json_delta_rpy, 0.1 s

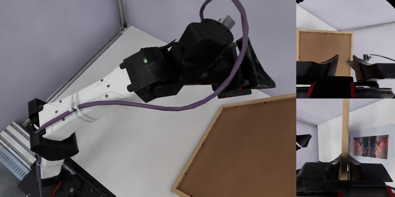R 373 -261 347, 70 35 -62, 0 -87 -49, 17. L 449 -80 398, 71 -63 -31, 3 -42 91, 55. Camera 137 -6 756, 37 26 -89, 57 -82 0

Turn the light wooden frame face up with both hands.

{"right": {"grip": 0.00}, "left": {"grip": 0.64}}
